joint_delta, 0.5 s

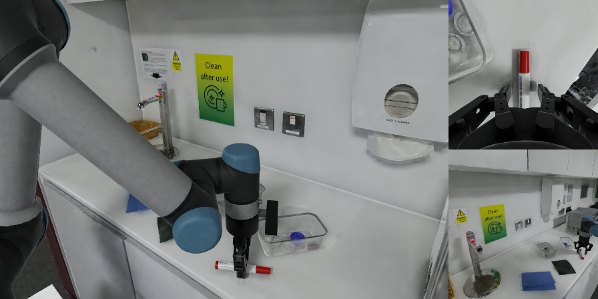R joints -219 -71 122 -141 -90 18, 462 -203 25, 0 0 -100, -84 -55 0, 47. Camera 45 -556 573, 66 63 -41, 68 -73 -3

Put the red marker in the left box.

R499493496512500499459
